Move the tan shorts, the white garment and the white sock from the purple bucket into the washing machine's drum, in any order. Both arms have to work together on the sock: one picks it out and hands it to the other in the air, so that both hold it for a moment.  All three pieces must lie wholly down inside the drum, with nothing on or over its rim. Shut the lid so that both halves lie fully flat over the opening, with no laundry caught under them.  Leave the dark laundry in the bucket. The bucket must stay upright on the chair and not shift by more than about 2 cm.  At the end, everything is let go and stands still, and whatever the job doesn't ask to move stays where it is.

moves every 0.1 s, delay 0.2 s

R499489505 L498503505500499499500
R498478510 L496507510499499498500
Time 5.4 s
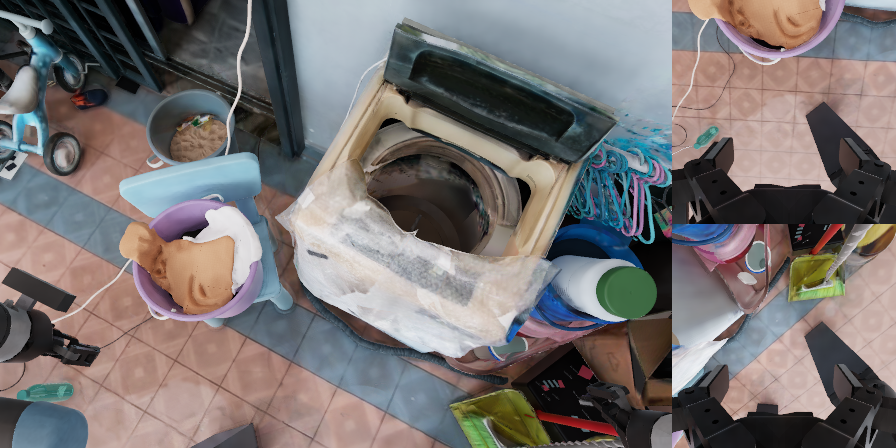C571 R602687226497600499535500406085 L387686263499600499591501458085

R497459519 L492512518499498496500
R496448525 L491515522499497495500
R496450529505494498500 L488519529499496494500
R496461528509489497500 L487521532498495493500
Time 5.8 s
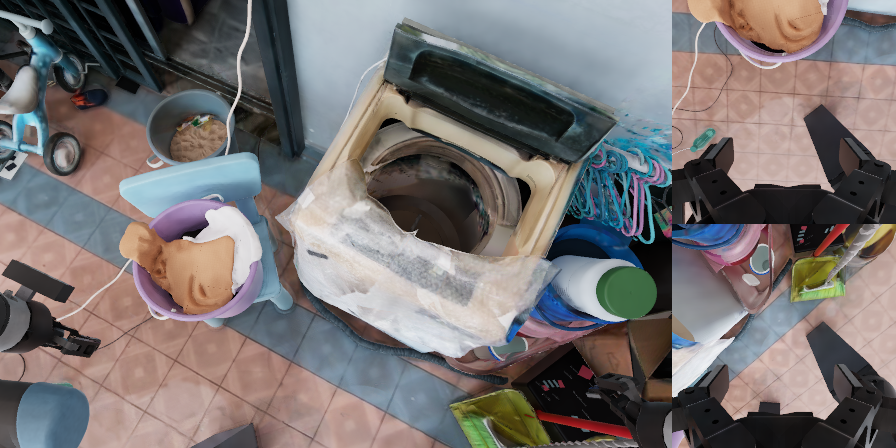C571 R601674232497600499535500406085 L385689268503600499591497460085

R497478521516481494500 L485524536497495493495
R498484517519477493500 L485524536497495492495
R499490513521474492500 L485525537498495492495
R499489514521474492500 L484524537498495492500
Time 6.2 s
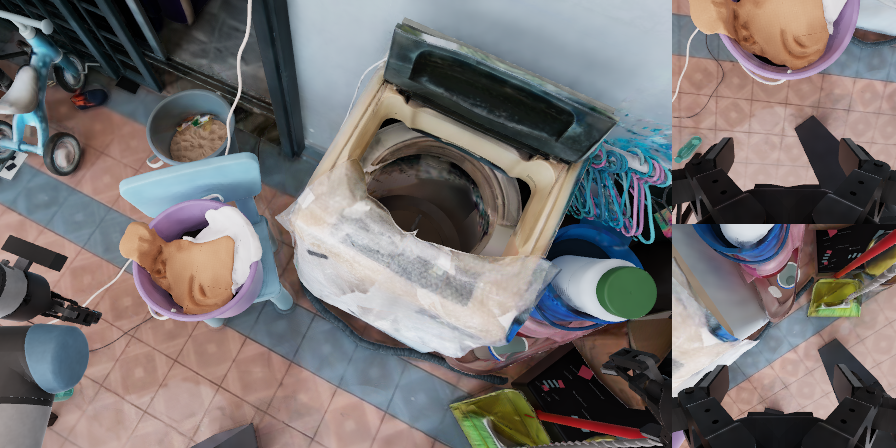C571 R601663241502599516553512416085 L380697281511599496593488466080

R498491514521474492500 L484525537498495493500
R498491514522474492500 L484525537498495492500
R498491515522474492500 L485525536498495492500
R498491515522475492500 L485525537498495492500
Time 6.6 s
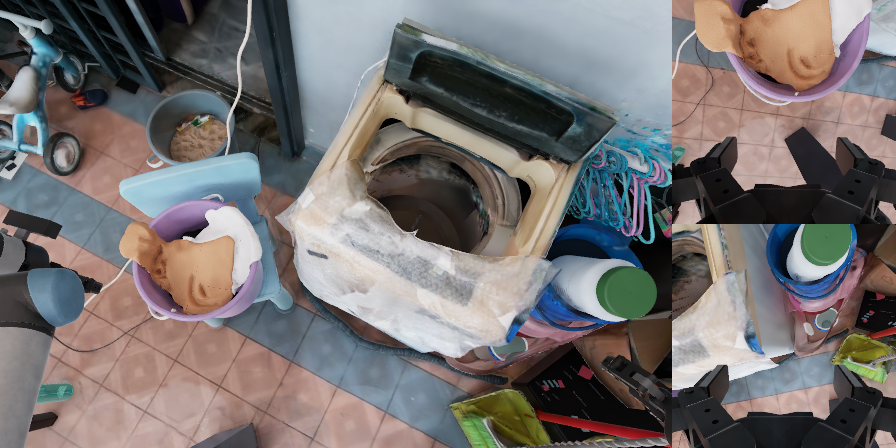C571 R600659246503590543579525443085 L374706294521598495593479472079

R498491516521475492500 L485525537497495492495
R498492515521475492500 L485525537498495492495
R498491515521474492500 L485525536498495492494
R497492515522474492500 L485525536498495492500
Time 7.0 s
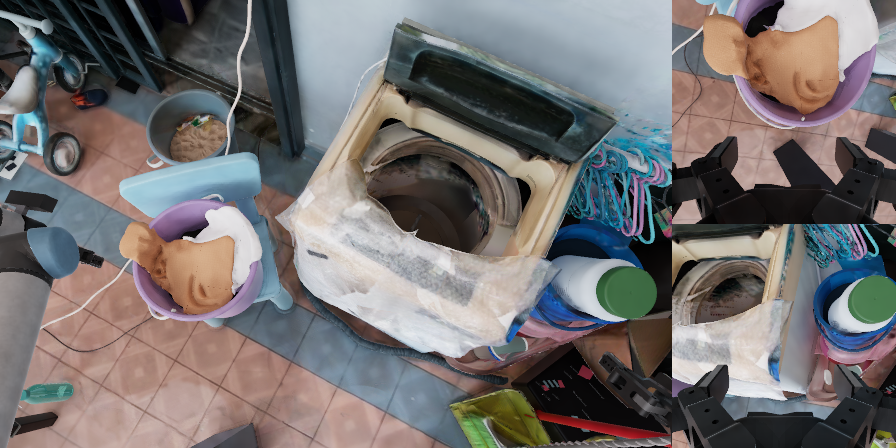C571 R600655252494576565594526478085 L369714308531595495592468478074

R497491516522474492500 L485525536497495492500
R498492516522475492500 L485524535497496493500
R498492515520475493500 L487522530498496494500
R498492514520476493500 L489519525498496494500
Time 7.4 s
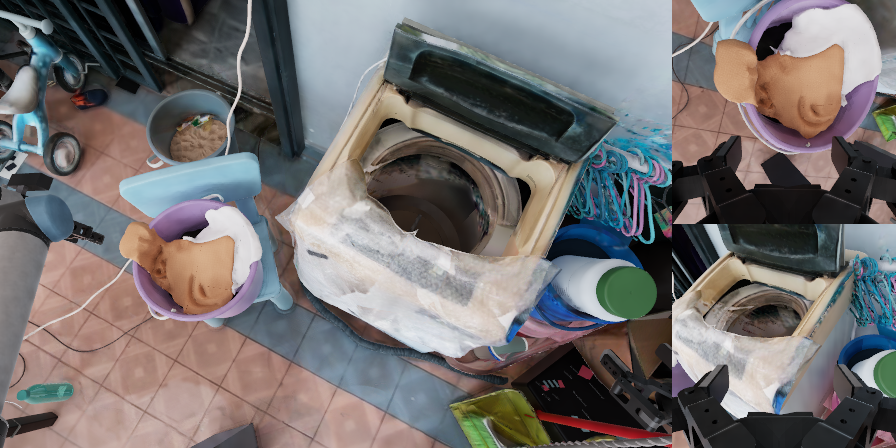C571 R599651257477557579597516517085 L364722322540591494590459485073

R499493511516480494500 L492515519499497495500
R500495509513485495500 L493512515499498496500
R500497504506492498500 L496508508
R499499502503497499500 L498505503
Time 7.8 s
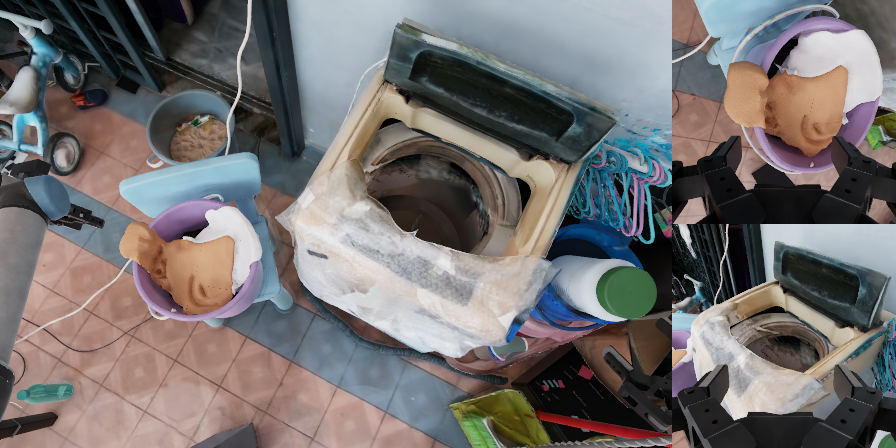C571 R598648262460542581590502543085 L361727330546589495588454488073

L500503499
L500502499
L500502499
L500502499
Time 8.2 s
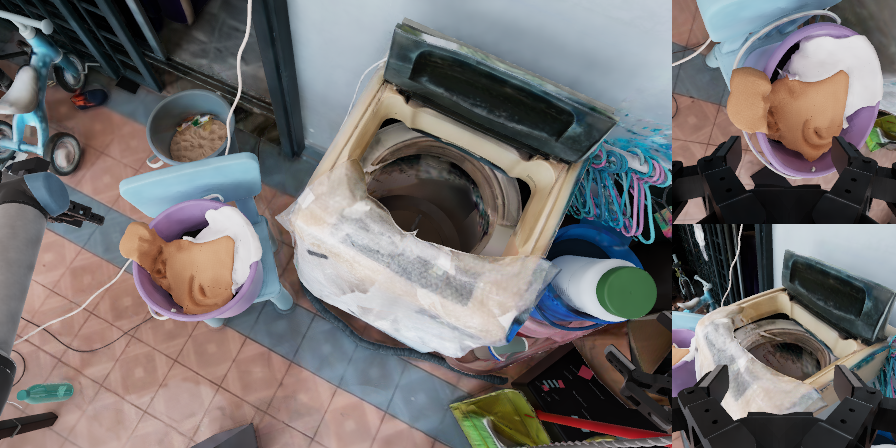C571 R598648262458541581589499546085 L360728331546588495588453489073

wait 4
L498509499499500495500
L496517500498499490500
L492529500498499482500
L490535501498499477500
L487541501498499474500
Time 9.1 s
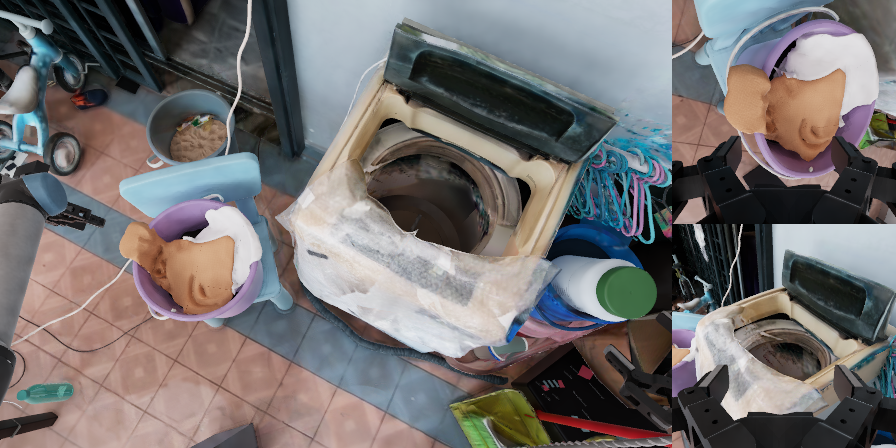C571 R598648262458540581589500546085 L359734330556583493582444491073

L487541502497499473500
L490538501498499475500
L493534501498499476500
L501529500499499485500
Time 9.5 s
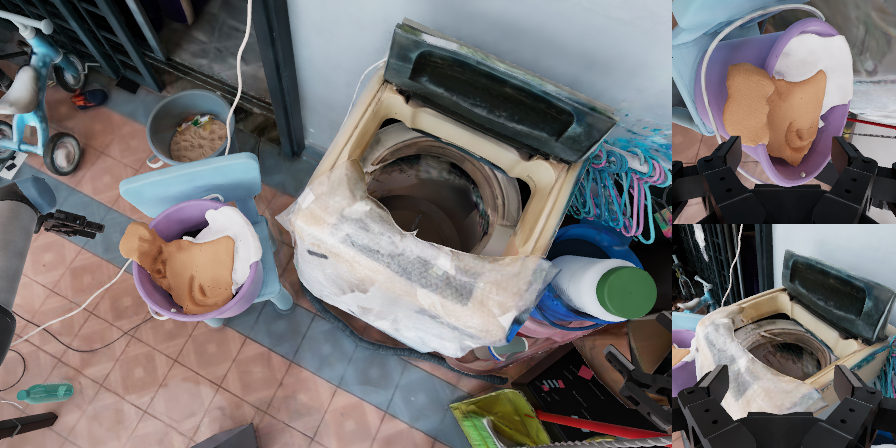C571 R598648262458540581589500546085 L355749331580559492559419494073

L507526500499499492500
L517521499
L521518499
L523514499
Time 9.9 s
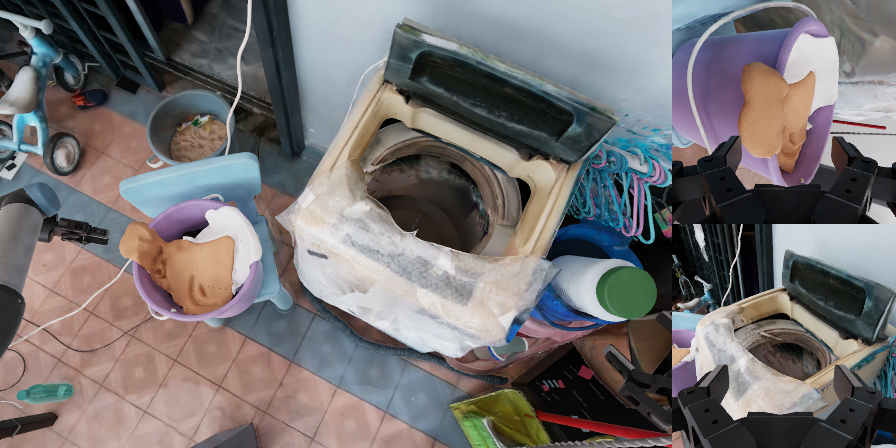C571 R598648262458540581589500546085 L356759330588547492547412496073

L521510499
L513504500501500500460
L506499501501500500460
L501496502501501500460
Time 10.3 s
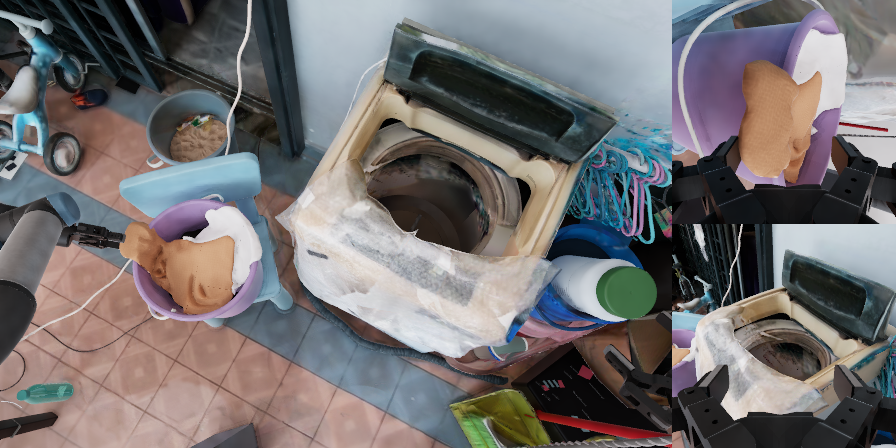C571 R598648262458540581589500546085 L364764329588547492547412497070

L501496502500501500460
L501497502500500500460
L501498501500500500471
L500498501500500500473
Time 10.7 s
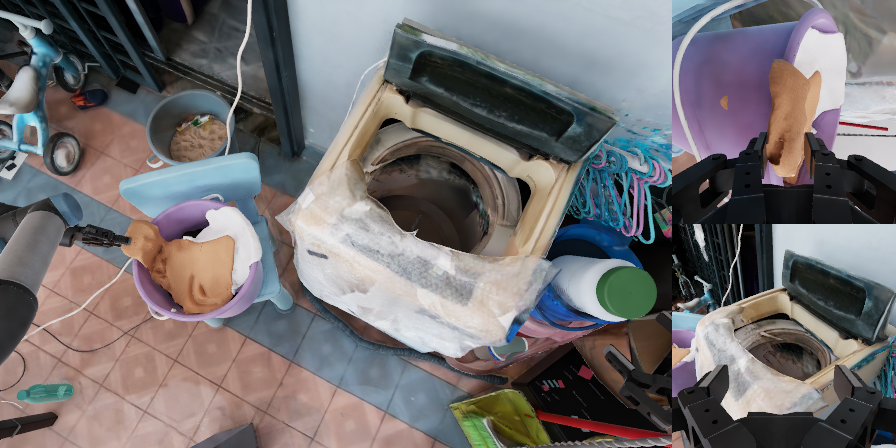C571 R598648262458540581589500546085 L364764330588547492547412496027

L500498501501501500474
L500499501500500500475
hold
hold
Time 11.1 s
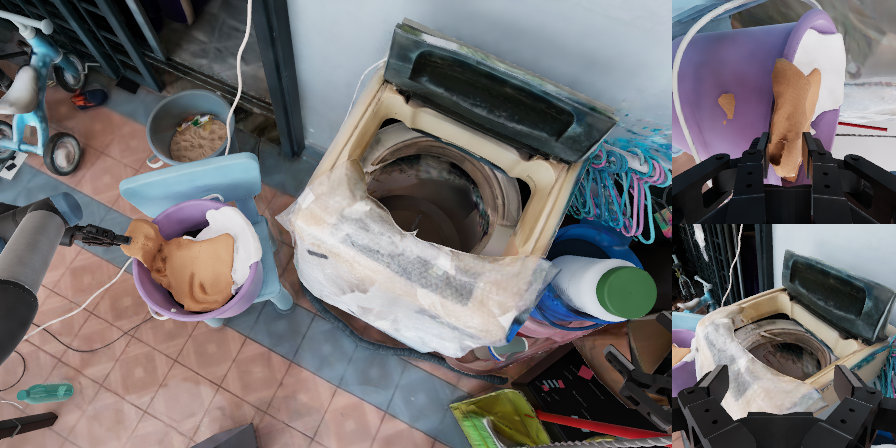C571 R598648262458540581589500546085 L364763330588547492546412496026

hold
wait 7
L502489500501499502490
L505478499501498504490
L508464499501497505490
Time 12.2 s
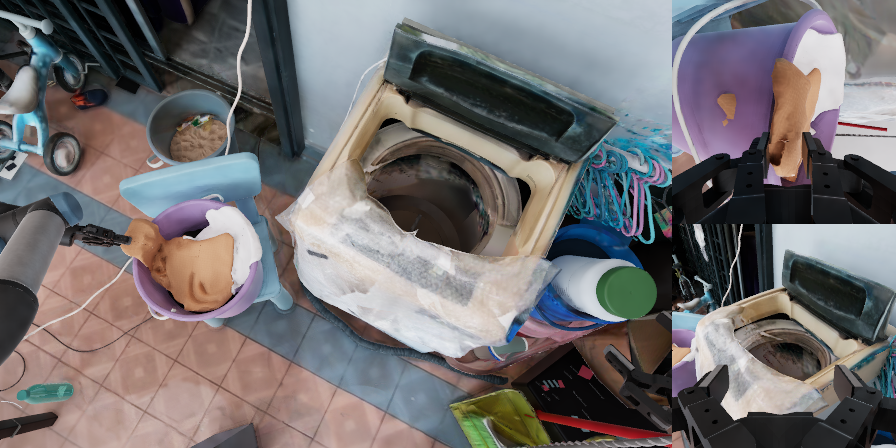C571 R598648262458540581589500546085 L364763330588547492547412496025

L510458498500497506490
L509461498501497505490
L508467498501498505490
L504483499
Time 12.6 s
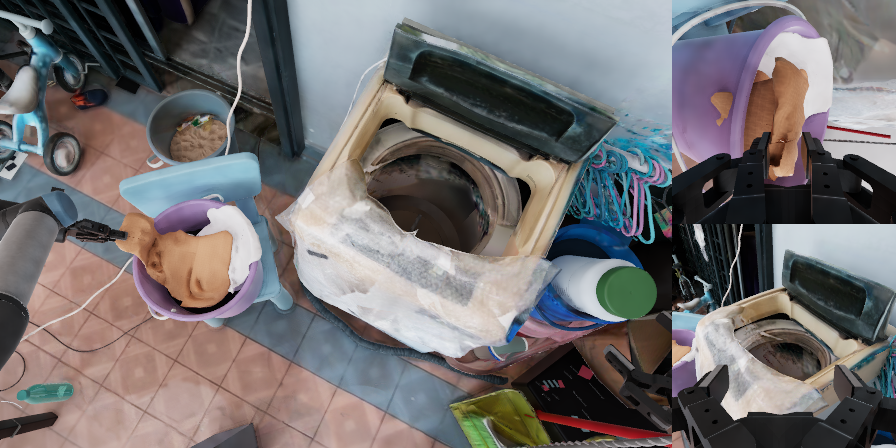C571 R598648262458540581589500546085 L367749329585553496553415497024

L502492500
hold
hold
hold
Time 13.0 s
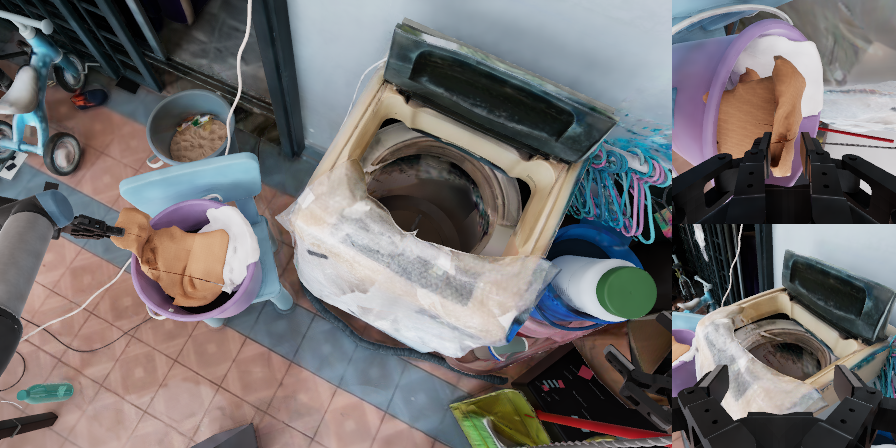C571 R598648262458540581589500546085 L368744329584555497555416497023

hold
hold
L500501499500500500485
L500501499500500500487
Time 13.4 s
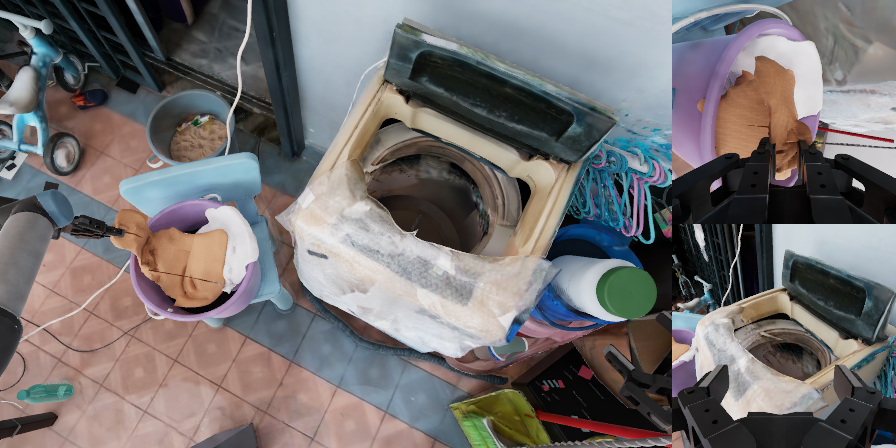C571 R598648262458540581589500546085 L368744329584555497555416497013

L500500500500500500487
L500500500500500500488
hold
hold
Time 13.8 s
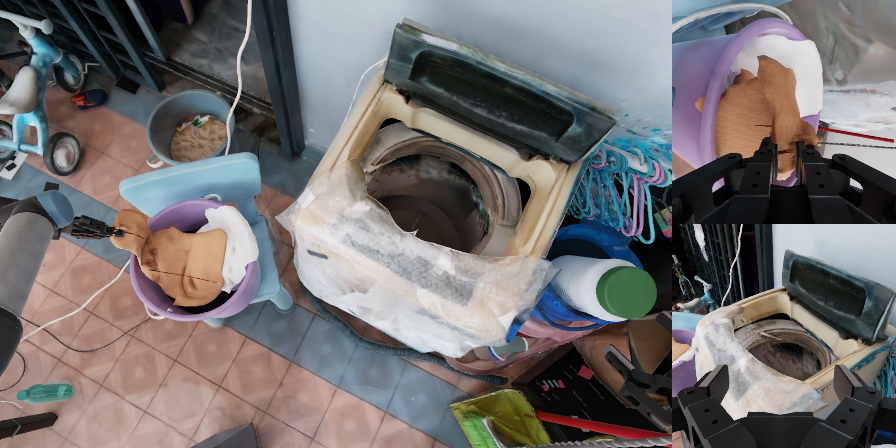C571 R598648262458540581589500546085 L368744329584555497555416497012

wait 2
L508493499500499501490
L517486497499498502490
L529475495499497504490
L534468494499497504490
L537458494500496505490
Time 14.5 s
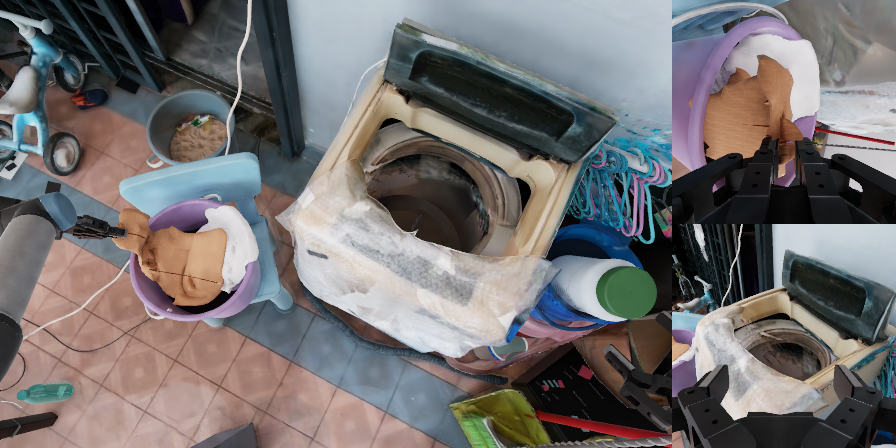C571 R598648262458540581589500546085 L373741328582557498557418499011

L535452494500495506490
L533446495500495507490
L531444496499495506490
L530440498499492506490
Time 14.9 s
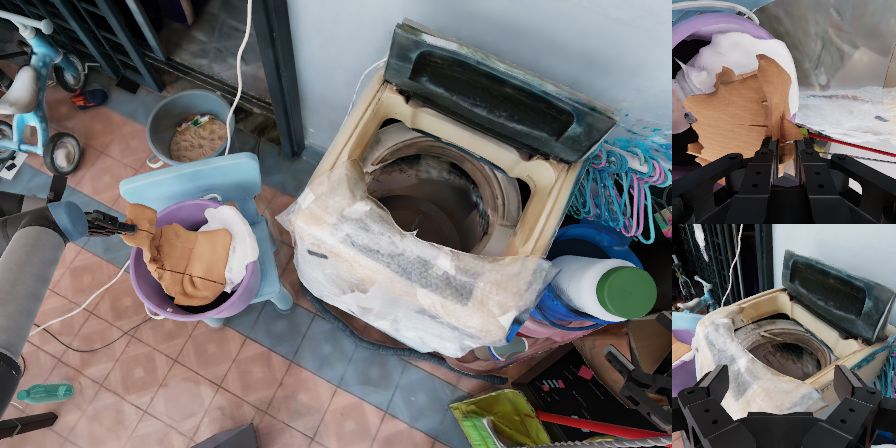C571 R598648262458540581589500546085 L385724326578563503563422502011

L529438498498489507490
L529436499498487508490
L529435500498486507490
L529434501498486507490
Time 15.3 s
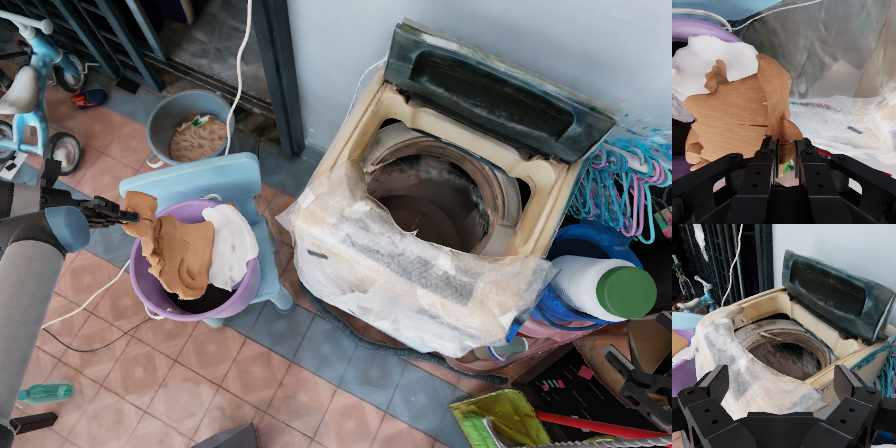C571 R598648262458540581589500546085 L395702325571570510569428511011

L528434501498486507490
L527437501498488507490
L525441500499489506490
L520453500499491504490
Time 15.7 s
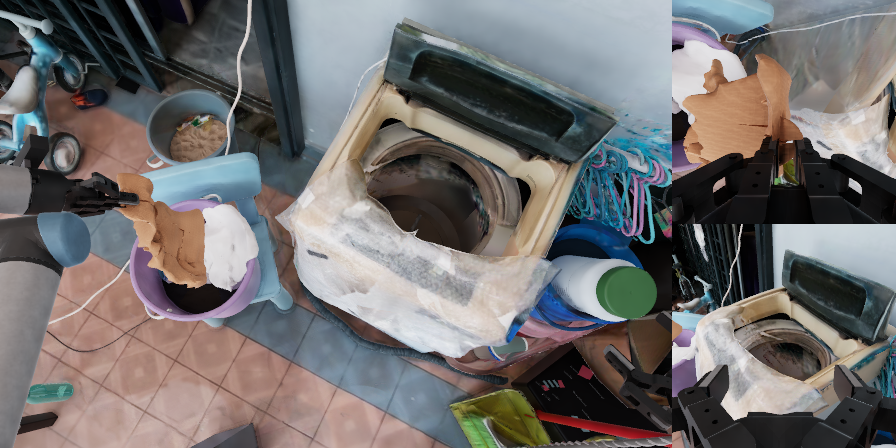C571 R598648262458540581589500546085 L405678326561576521572435525011

L515464500499493503490
L508482501499496501490
L504492500
hold
